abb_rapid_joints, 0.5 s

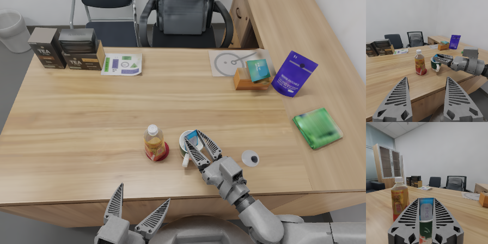R joints -16 -43 -101 -100 37 29 -48, 509 57 113, 86 50 -10, 50 -87 0, 42. L joints 120 1 -19 -161 -3 31 -30, 316 206 169, 80 -29 -53, -34 -94 0, 119. Camera 183 145 773, 51 -8 -86, -6 -100 6
T_ROB_R: MoveAbsJ [-16.0,-42.6,-101.1,-99.5,36.9,29.4,-47.8], vmax, fine, tool0;
T_ROB_R: g_MoveTo 42.0;
T_ROB_L: MoveAbsJ [119.6,1.2,-19.2,-160.9,-3.4,30.6,-29.7], vmax, fine, tool0;
T_ROB_L: g_MoveTo 119.5;

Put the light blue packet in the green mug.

T_ROB_R: MoveAbsJ [-16.3,-42.6,-101.1,-99.5,36.7,29.4,-47.7], vmax, fine, tool0;
T_ROB_R: g_MoveTo 1.1;
T_ROB_L: g_MoveTo 120.0;
